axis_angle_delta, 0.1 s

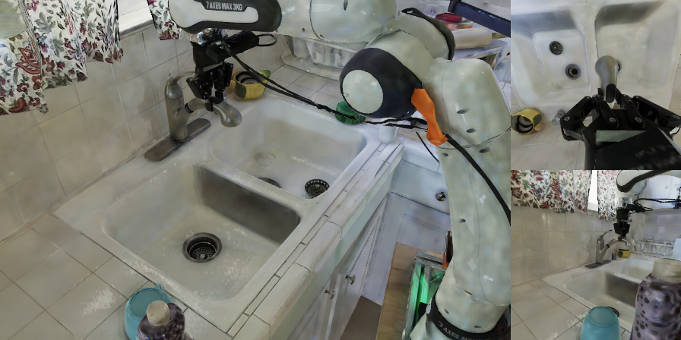R 650 -239 205, -7 3 -100, 31 95 0, 34. Camera 194 579 733, 30 -72 -62, -92 -39 0

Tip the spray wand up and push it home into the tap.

position: 2.4 -1.4 -2.3; rotation: -0.38 -0.74 -0.55 2.7; gripper: 0.0
